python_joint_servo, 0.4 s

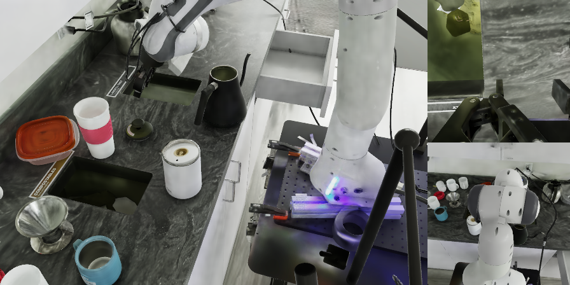R joints -6 14 0 -130 24 162 -31, 615 -71 78, 35 8 -93, -5 100 7, 60. Camera 121 816 830, 20 -68 -70, -96 -28 0
arm.servo_j([-0.107, 0.236, -0.006, -2.265, 0.416, 2.832, -0.537])
arm.gripper.move(0.060)

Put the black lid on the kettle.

arm.servo_j([0.054, 0.173, -0.072, -2.297, 0.157, 2.719, -0.180])
